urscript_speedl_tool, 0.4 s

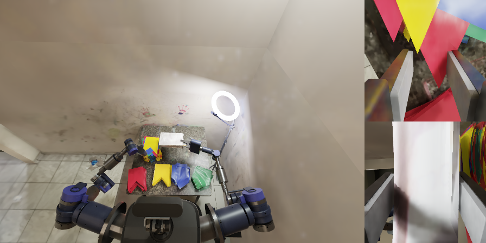R 18 1126 675, -94 4 35, 2 100 -6, 41. L -336 1214 605, 9 98 19, 90 0 -43, 25. Camera 1356, 1 78 63, 100 -2 0

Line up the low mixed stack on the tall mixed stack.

speedl(in_tool([0.000, 0.000, 0.000, 0.00, 0.00, 0.00]), a=5) # right
rq_move(255) # right
speedl(in_tool([0.010, -0.013, 0.009, -0.01, 0.00, 0.09]), a=5) # left
rq_move(255) # left
